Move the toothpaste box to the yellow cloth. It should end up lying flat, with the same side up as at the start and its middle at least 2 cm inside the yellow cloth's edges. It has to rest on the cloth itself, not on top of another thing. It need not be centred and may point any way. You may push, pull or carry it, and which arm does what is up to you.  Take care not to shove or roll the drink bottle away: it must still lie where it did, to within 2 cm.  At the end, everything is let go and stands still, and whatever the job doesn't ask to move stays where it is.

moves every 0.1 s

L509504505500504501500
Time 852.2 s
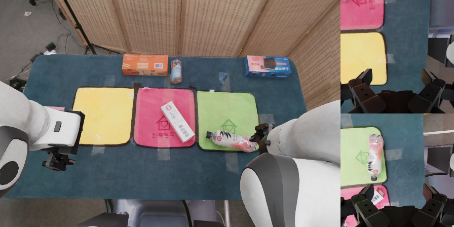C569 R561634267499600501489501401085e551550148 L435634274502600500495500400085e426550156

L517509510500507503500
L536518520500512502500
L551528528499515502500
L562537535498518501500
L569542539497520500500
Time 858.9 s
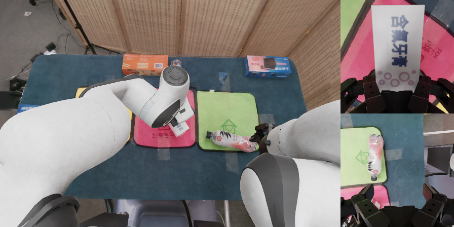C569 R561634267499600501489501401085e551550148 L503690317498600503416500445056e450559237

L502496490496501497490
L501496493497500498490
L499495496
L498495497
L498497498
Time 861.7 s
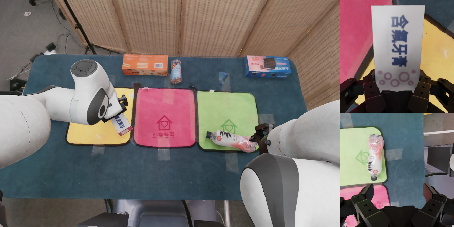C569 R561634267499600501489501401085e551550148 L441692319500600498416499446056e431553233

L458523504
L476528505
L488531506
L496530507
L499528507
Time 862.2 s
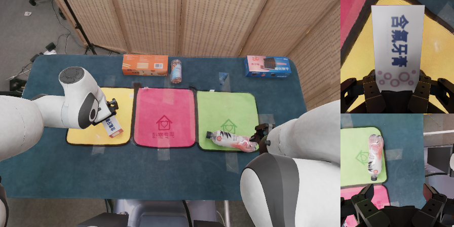C569 R561634267499600501489501401085e551550148 L432699318501600498416500445056e428555237

L499523508
L499518509
L498514510
L498512510
L498510511
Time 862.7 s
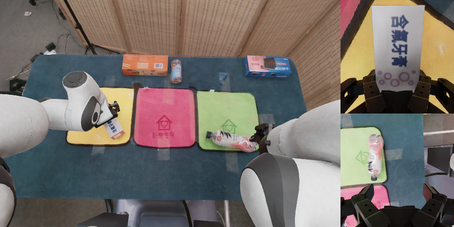C569 R561634267499600501489501401085e551550148 L433703318501600498416500445056e427557240

L497508511
L497507511
L497507511
L497507511
L497507510
L498507509
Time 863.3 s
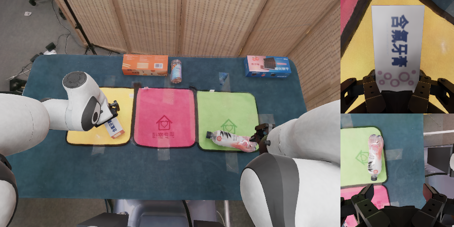C569 R561634267499600501489501401085e551550148 L432704319501600499416501445056e427558240

L499505506
L500503503
hold
hold
L500500500500500501529
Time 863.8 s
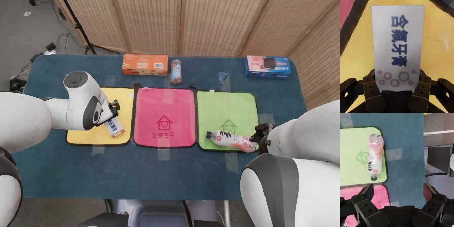C569 R561634267499600501489501401085e551550148 L432705320501600500416501446056e428559242

L500500500500500501529
L499500500500500501529
L499500499500499500522
L499492499500499500510
L500483498
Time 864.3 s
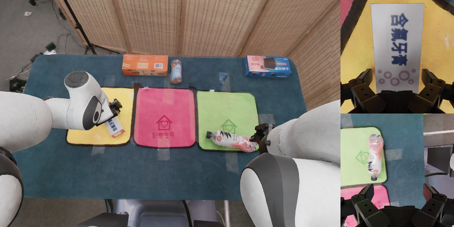C569 R561634267499600501489501401085e551550148 L432705321500600500415500447085e428559242

L500465498
L500448497
L500437493
L501433491
L502441488
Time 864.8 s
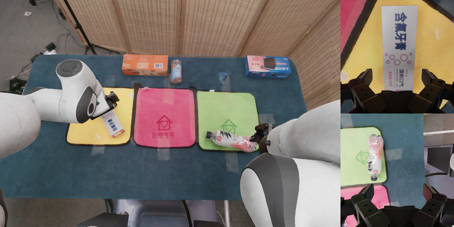C569 R561634267499600501489501401085e551550148 L431691324499600502415500447085e428554234

L503453486498499498500
L504471485497499498500
L505485485497499497500
L505493485497499497500
L506496486497499497500
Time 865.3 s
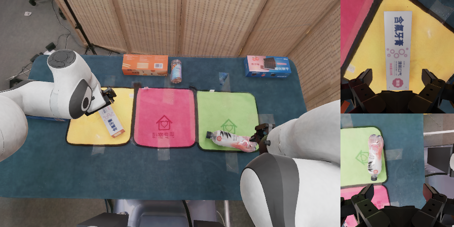C569 R561634267499600501489501401085e551550148 L431683324498600502415499447085e429550228

L505496486497499497500
L505496486497499497500
L505495488498499497500
L502494491
L500494494
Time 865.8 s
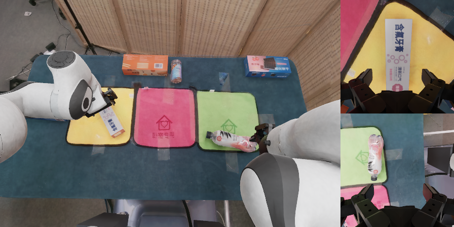C569 R561634267499600501489501401085e551550148 L432682321500600500416500446085e428550227

L499495496
L499497499
hold
L501502501
L501503502
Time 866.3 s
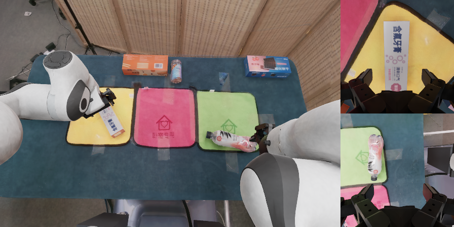C569 R561634267499600501489501401085e551550148 L432681320500600500416500446085e428549225

L501503502
L501502502
L500502502
L500502502
L500502502
L500502502
L500502502
L500502502
L500502502
L500502502
L500502502
L500501503
L500500503
L500499503
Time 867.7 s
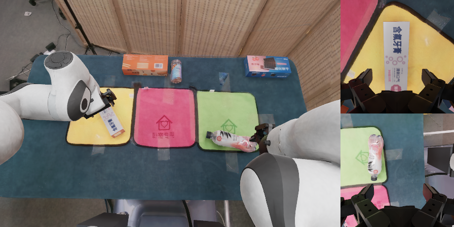C569 R561634267499600501489501401085e551550148 L432682320500600499416500446085e428549226

L500499503
hold
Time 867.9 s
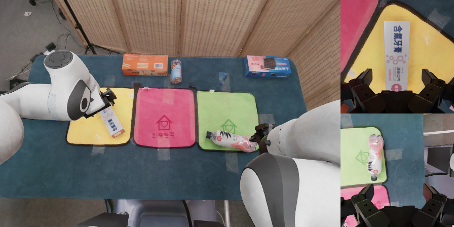C569 R561634267499600501489501401085e551550148 L432681320500600500416500446085e428549226

done
